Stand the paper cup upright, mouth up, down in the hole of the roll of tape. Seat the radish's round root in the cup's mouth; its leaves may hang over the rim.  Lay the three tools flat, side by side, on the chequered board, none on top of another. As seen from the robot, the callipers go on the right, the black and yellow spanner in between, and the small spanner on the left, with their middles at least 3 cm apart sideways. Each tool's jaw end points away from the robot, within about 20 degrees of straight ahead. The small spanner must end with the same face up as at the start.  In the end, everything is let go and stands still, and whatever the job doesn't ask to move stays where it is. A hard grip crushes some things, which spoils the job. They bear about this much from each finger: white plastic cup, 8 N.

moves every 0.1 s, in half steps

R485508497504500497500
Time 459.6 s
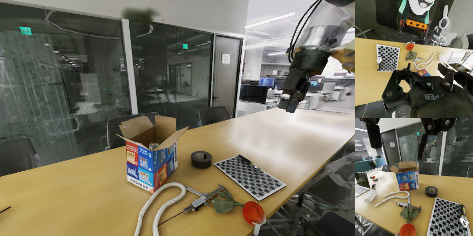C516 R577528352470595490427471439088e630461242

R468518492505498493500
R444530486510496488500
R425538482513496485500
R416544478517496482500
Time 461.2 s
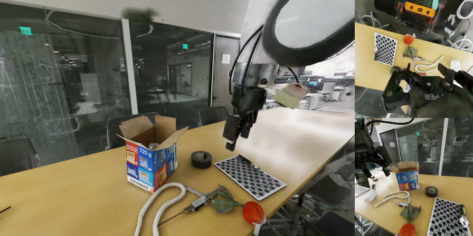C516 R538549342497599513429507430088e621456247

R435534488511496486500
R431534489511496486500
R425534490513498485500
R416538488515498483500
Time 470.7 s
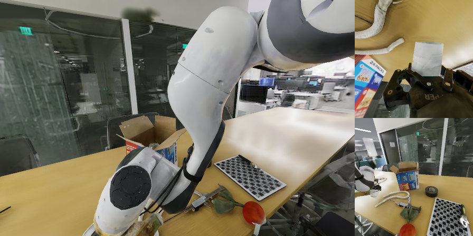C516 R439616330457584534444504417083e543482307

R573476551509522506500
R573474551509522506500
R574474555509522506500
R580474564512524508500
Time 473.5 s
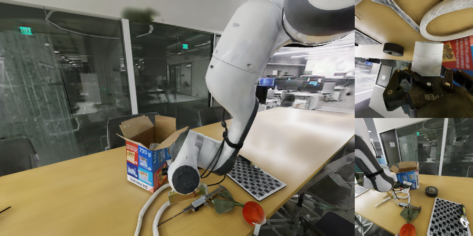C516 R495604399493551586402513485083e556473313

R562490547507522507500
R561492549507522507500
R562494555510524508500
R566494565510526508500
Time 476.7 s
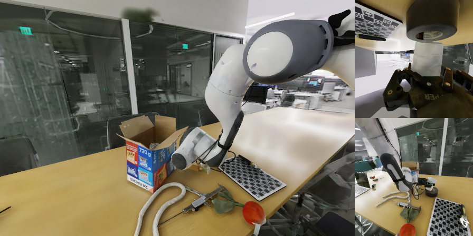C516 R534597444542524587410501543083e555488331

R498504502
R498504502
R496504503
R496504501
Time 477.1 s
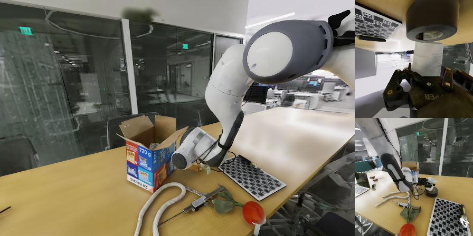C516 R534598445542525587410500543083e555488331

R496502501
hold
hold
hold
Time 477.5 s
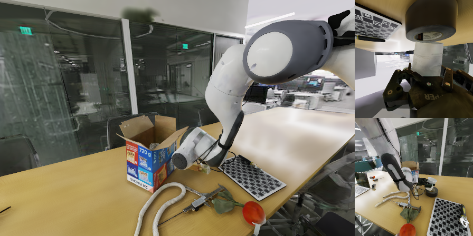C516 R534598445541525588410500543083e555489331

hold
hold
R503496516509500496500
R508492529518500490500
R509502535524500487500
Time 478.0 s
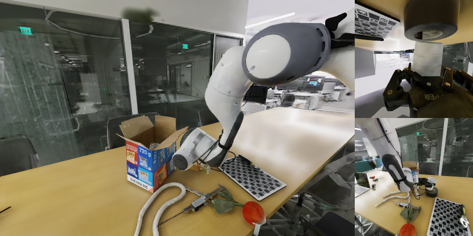C516 R534598446541523588409499542083e555489331

R509514537526500487500
R503528524520500490500
R498534513515500493500
R493532504509500494500
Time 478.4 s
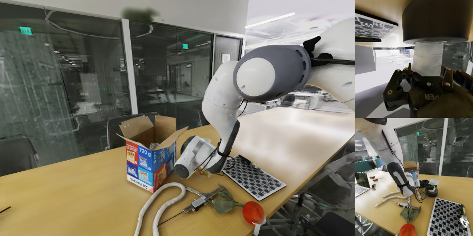C516 R536602449541515590409500542083e552497334

R490528500506500497500
R489524494500500500500e498520509
R488522492494500501500e506508509
R491512494494502501500
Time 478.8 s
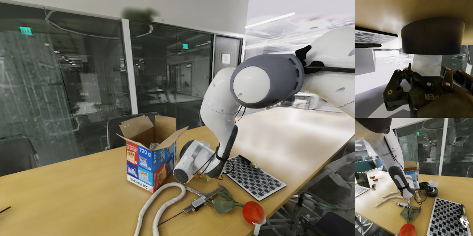C516 R534609449541516590409499541083e552501336

R495512495492502502500
R497514494490502502500
R496516493488500502500
R496512493490502500500
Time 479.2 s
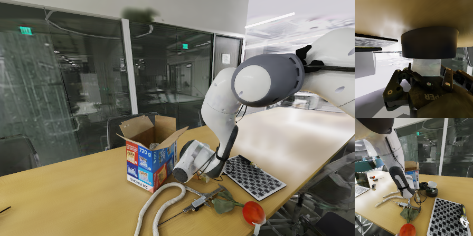C516 R533611448540521589409498541083e553501337

R496510491488502500500
R496512491488502500500e516490509
R496514489486502501500e518490511
R498510490488502500500
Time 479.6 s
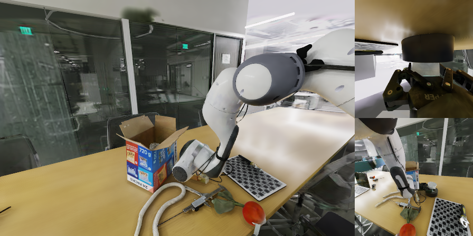C516 R533614447540525588409498542083e554501338

R500502492491500498500
R501496496493500497500
R501492496495500495500
R499490496495500495500
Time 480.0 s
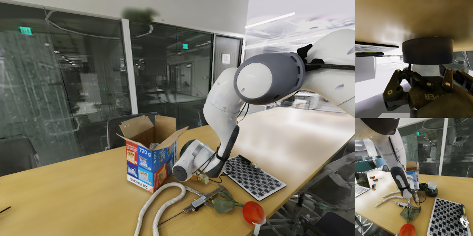C516 R532615447540527588409498542083e555501339

R501490496
R501490496
R503494495
R505496493
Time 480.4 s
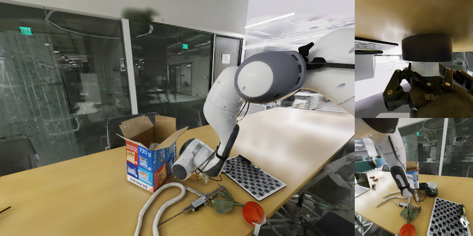C516 R532614447540527588409500542083e555500339

R505498493
R505500493
R505502495
R503502495
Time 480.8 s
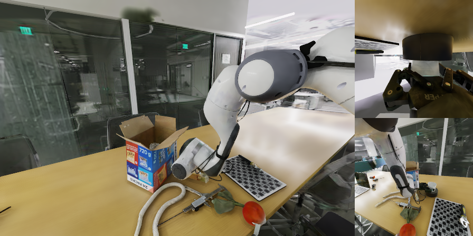C516 R532614447540528587409500542083e556500338

R504502497
hold
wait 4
R500500500502500502505
R500500500502500502505
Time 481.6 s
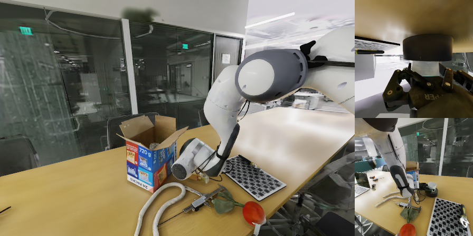C516 R533614446541528587409501542086e556500338

hold
hold
R498496502
R498496502
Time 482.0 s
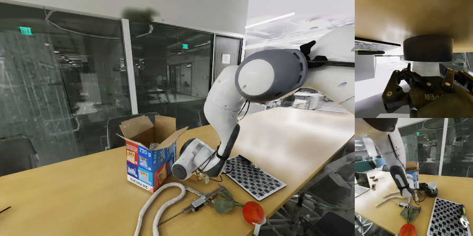C516 R533614446541528587409500542088e556500338

R498496502
R498496502
R498496502
R498496502
R491494487494498501500
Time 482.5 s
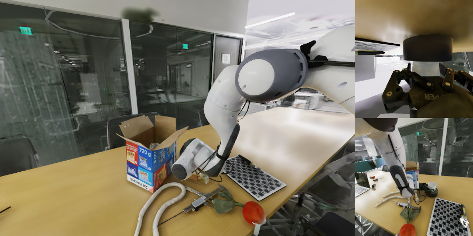C516 R533614446541528587410500543088e556499338

R484490471489498504500
R473486444477498509500
R464482419468500512500
R470482428471500510500
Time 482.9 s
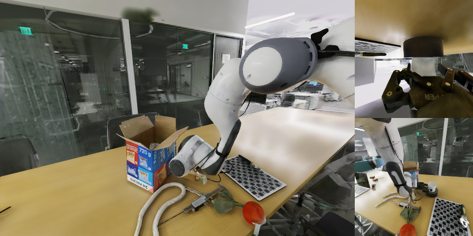C516 R528612440539537585409498542088e557494336

R491478424467488500500
R515484420463478489500
R537490409458472482500
R546486403455466480500
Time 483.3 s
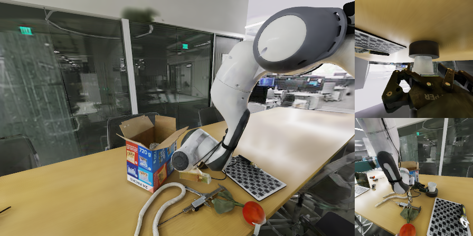C516 R529611429533549581406508534088e561484332

R535486428469474486500
R534480426468470484500
R533482420466466482500
R524488436473472485500
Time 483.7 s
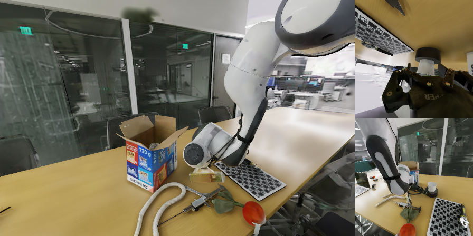C516 R534610418527559576404519519088e568474328

R530484433473472485500
R532482426468468484500
R523486442475472487500
R528480435473470485500
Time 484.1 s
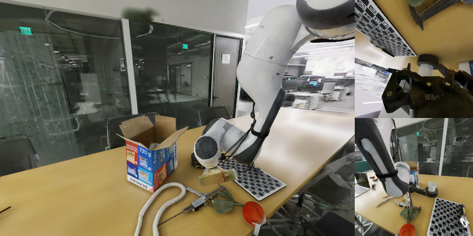C516 R539609409522567571404528504088e574468324

R531480429470466483500
R523484442475474487500
R528480437473472485500
R531480429468470484500
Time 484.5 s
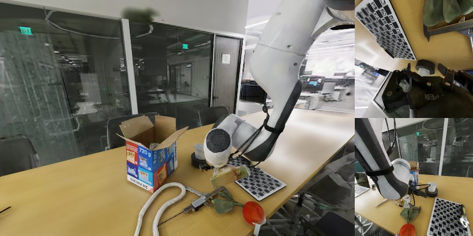C516 R542608401519574565406533489088e578463320

R526484444475476487500
R529480439473474485500
R531480431470470483500
R524482446475476487500
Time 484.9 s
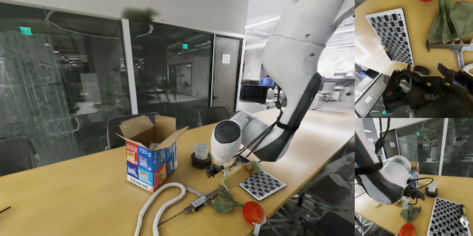C516 R546607391517581556412538472088e583459315

R525482450477472488500
R523482451475468487500
R523484449470462483500
R523482449468458484500
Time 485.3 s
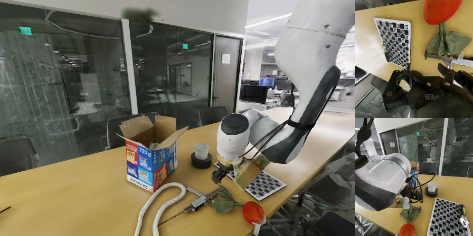C516 R549606382516587547420539455088e587456311

R521480451468456484500
R521480453468454484500
R521482453468454484500
R521482451468454484500
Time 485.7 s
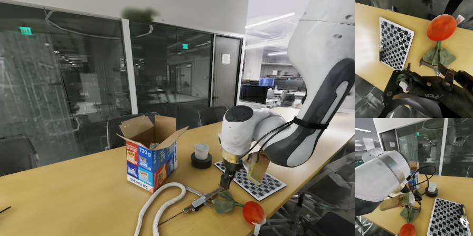C516 R553605373516593533438535430088e591453305

R519482449468454484500
R517482450470452483500
R517482452470452483500
R521482451470452481500
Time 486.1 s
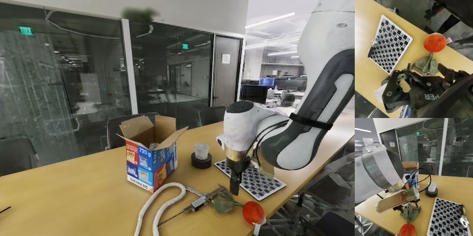C516 R554605365517596521455527415088e593451301

R521480451469452479500
R517480454472454481500
R510482467479466486500
R506482470481470487500
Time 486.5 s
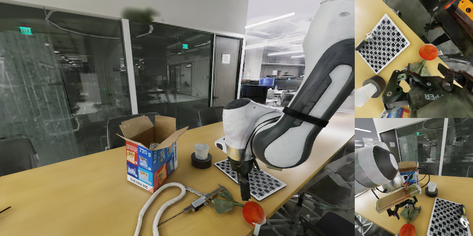C516 R558604357522597510478515404088e594450297

R505484475484472489500
R503484475484474489500
R502486479486478491500
R500486482486480492500
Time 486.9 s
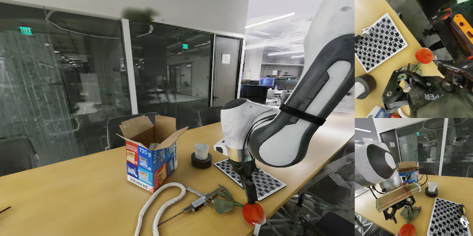C516 R560603353527596505489508401088e594450295

R499486484488480492500
R499484486489480494500
R497484486489482494500
R496484491491486496500
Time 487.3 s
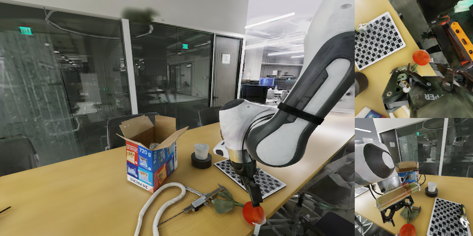C516 R561603351529596502497503400088e594450294

R493484497495490497500
R492486502498494498500
R490486502
R491486504
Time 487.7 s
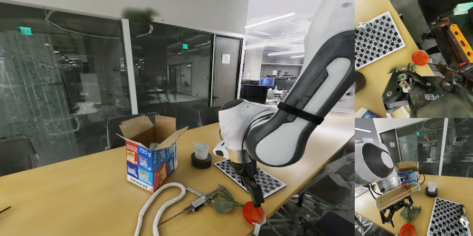C516 R561603350530595501500501400088e594450294

R491486504
R491488506
R493492505
R497496505
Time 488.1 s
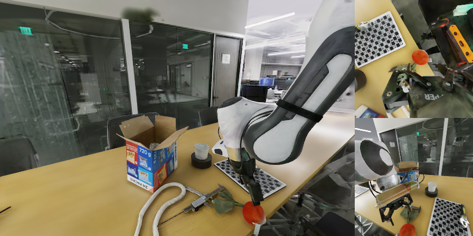C516 R560601350530595501501501400088e594449293

hold
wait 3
R504516499
R508530500
R514552499
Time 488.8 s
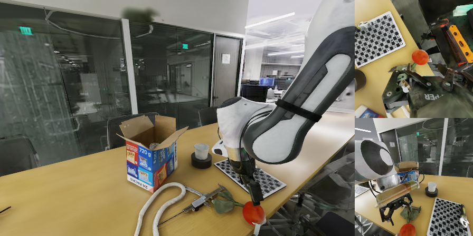C516 R560602350531595501502501400088e594450294

R519570502498500500500
R521584504
R523588504
R517572505
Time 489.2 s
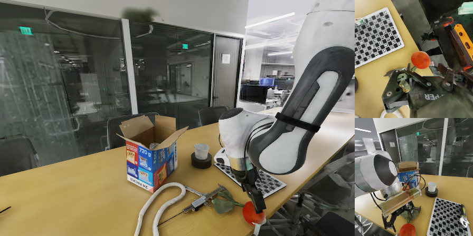C516 R563610349532595500503499400088e590452301

R511564506
R507556507
R506550509
R505546507
